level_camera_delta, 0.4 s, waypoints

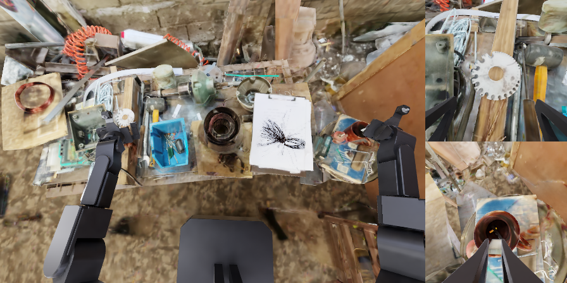R 624 723 242, 26 83 50, 88 1 -47, 15. L -369 752 259, -12 69 72, 99 0 17, 98. Camera 885, 0 97 25, 100 0 0

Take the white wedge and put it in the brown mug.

R503508504501501500485 L499505503500500500501
